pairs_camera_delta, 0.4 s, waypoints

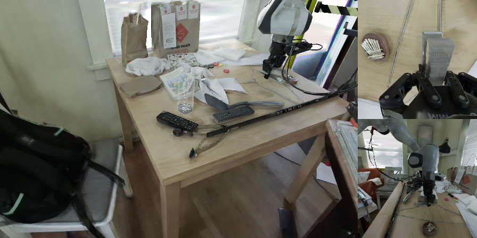R 431 -207 1065, -3 77 64, -83 34 -45, 39. Camera 557, 2 -77 -63

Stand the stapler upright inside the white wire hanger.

position x=+8 y=-9 z=+42 rotation rx=-1.3 ry=+12.0 rz=+8.6 grip=-39
